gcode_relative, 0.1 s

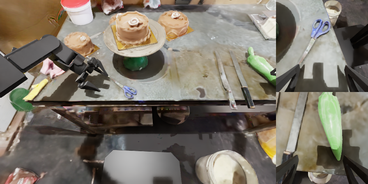R 578 -575 99, 42 6 -91, 14 -99 0, 83. L 529 203 53, -15 -69 -71, -97 22 -1, 84. Base. Camera 222 24 511, 49 2 -87, 4 -100 0

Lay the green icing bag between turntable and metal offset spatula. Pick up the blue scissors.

T1 G91 G1 X0.0 Y0.0 Z0.0 A0.0 B0.0 C0.0 S85.1
M100 (base) 0.6 -4.8 0.4
